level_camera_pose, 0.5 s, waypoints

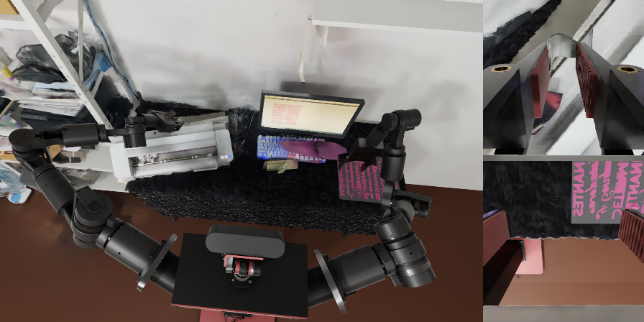R 489 1138 565, -1 100 2, 100 1 -9, 86. L -268 1118 786, 24 80 55, 75 21 -63, 20. Camera 1352, 1 89 46, 100 -2 0
R622785391499600502600501491086 L433779446524580555575521437020

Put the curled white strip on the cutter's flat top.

L433783446523580555575521438018
